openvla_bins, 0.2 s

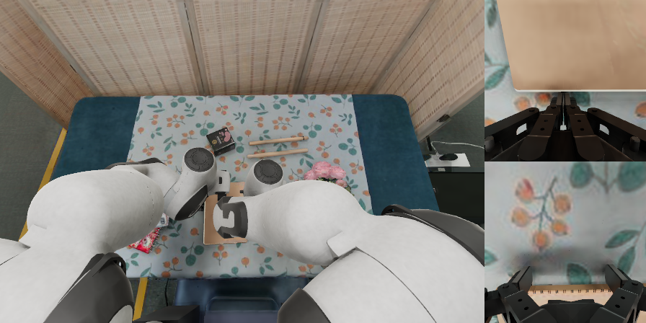R 32 156 883, -9 41 91, 3 91 -41, 85. L -146 129 880, -14 41 90, 3 91 -41, 1. Camera 878, -1 -41 -91

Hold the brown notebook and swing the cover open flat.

128 128 128 128 128 128 254 128 128 128 128 128 128 1
